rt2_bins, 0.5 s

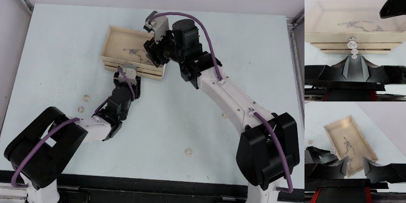R 518 23 124, 54 68 -49, 80 -60 5, 50. L 449 98 18, 94 -12 -31, -13 -99 -1, 41. Camera 147 1 753, 28 2 -96, 6 -100 0

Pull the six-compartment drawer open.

0 128 128 128 128 128 128 109 129 128 128 128 128 128 136
